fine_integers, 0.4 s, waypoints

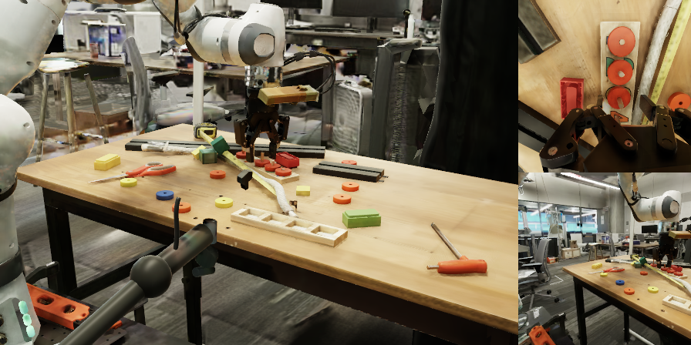R 695 -24 33, -3 0 -100, -93 36 2, 56. Camera -446 -809 437, 78 54 -30, 57 -82 0
69541,-2379,3274,17667,-25710,-205,5573

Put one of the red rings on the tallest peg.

69794,-2550,2709,17759,-25847,27,5525
